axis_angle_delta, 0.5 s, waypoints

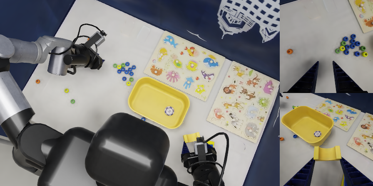R 241 -196 123, 64 45 -62, 57 -82 0, 60. L 418 280 81, 47 -24 -85, -38 -92 5, 36. Camera 36 -67 1397, 23 10 -97, 40 -92 0

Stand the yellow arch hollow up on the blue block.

right position: -0.7 -6.2 -2.9; rotation: -0.07 0.05 -1.00 9.1; gripper: 5.0
left position: 5.0 6.9 -2.5; rotation: 0.33 0.16 0.93 9.4; gripper: 3.4
